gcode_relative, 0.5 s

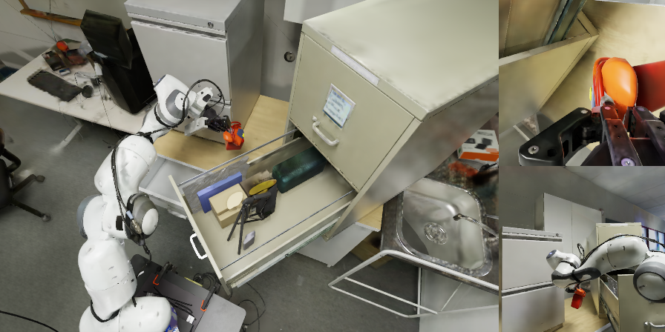R 739 34 281, 25 -63 -73, -3 75 -66, 14. Camera 109 -350 1113, 51 24 -83, 42 -91 0

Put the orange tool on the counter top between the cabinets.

G91 G1 X15.6 Y-26.5 Z-40.0 A-8.7 B1.8 C10.9 S0.3
